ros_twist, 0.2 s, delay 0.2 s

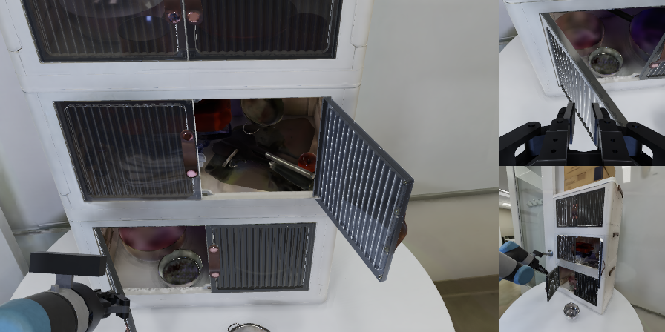R 664 137 252, 65 -17 -74, -25 -97 0, 16. Camera 167 -9 947, 73 -13 -67, -18 -98 -1

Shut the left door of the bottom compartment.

twist: {linear: {x: 0.015, y: -0.054, z: 0.001}, angular: {x: -0.01, y: -0.06, z: -0.02}}
gripper: {position: 0.016}
